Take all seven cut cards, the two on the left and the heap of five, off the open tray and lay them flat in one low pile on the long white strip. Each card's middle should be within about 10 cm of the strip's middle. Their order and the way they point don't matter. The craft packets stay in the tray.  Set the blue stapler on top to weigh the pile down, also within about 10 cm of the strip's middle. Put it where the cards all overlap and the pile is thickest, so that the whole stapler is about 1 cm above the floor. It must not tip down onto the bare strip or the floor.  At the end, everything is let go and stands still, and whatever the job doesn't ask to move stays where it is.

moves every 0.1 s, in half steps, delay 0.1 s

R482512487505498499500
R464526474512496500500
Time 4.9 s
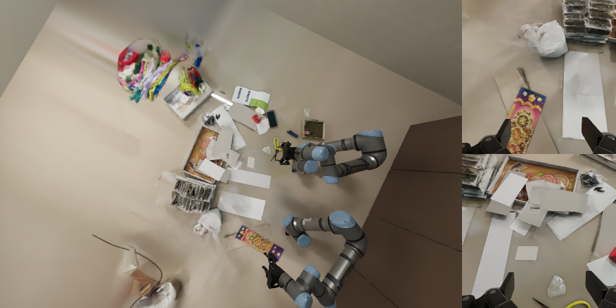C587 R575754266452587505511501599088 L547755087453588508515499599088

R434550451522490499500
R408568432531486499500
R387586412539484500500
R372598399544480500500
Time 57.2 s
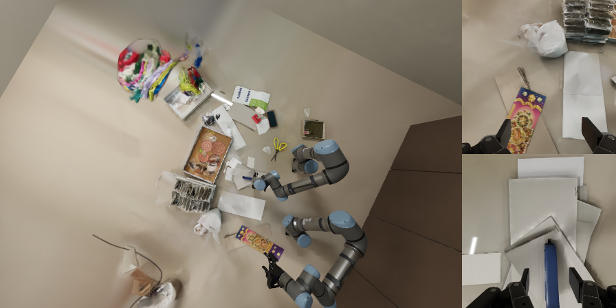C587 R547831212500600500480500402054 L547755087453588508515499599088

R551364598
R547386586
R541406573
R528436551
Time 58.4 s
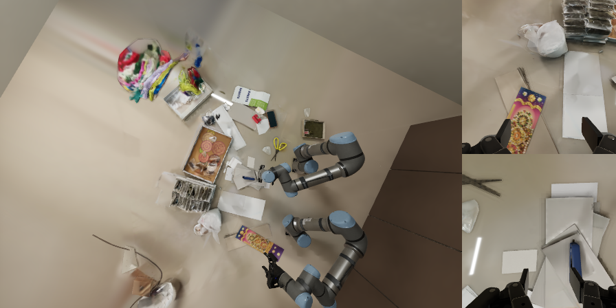C587 R556809228500600500480500402055 L547755087453588508515499599088

hold
hold
hold
hold
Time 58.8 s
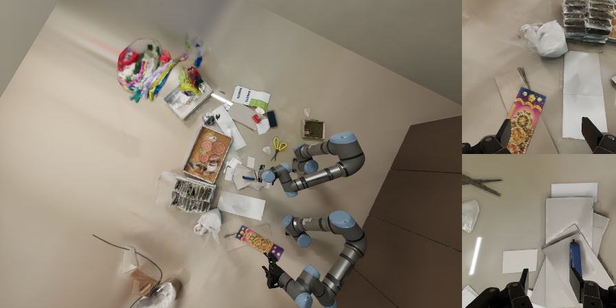C587 R556809228500600500480500402055 L547755087453588508515499599088

hold
hold
hold
hold
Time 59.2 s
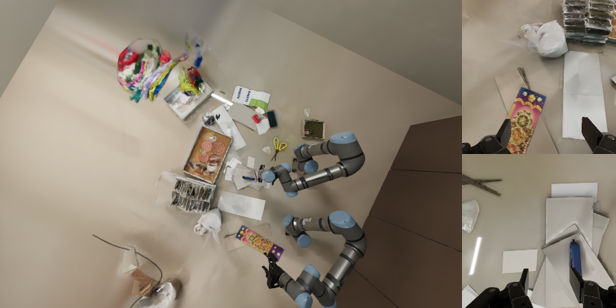C587 R556809228500600500480500402055 L547755087453588508515499599088

hold
hold
hold
hold
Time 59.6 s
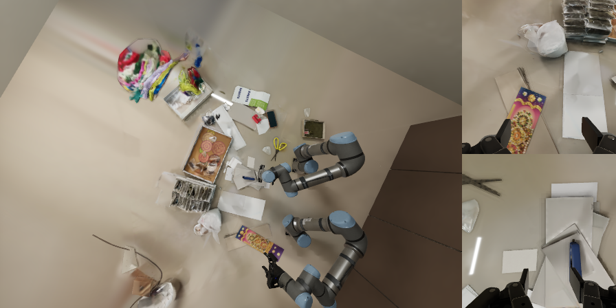C587 R556809228500600500480500402055 L547755087453588508515499599088

done
